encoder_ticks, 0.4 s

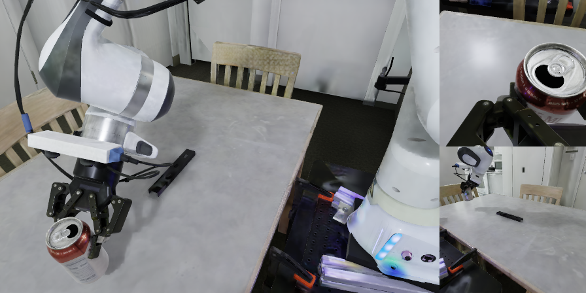R joints -1 23 24 -126 63 140 48, 482 331 139, -10 72 -69, 99 13 0, 65. Camera 144 493 558, 34 -73 -59, -90 -43 0
2038,2315,2316,617,2765,3640,2596,65

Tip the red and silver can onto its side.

2045,2315,2307,624,2741,3646,2619,64
